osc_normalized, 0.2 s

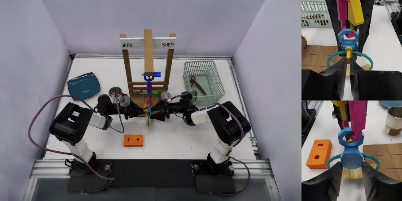R 257 -1 117, -3 100 -10, 100 2 -6, 33. L 256 47 139, 6 -100 1, -100 -6 4, 6. Camera -165 14 956, 51 -1 -86, 0 -100 1

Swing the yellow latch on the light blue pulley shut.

[-0.001, 0.003, 0.009, 0.005, -0.013, -0.006, 1.00, 0.000, 0.000, 0.000, 0.001, -0.005, 0.003, 1.00]
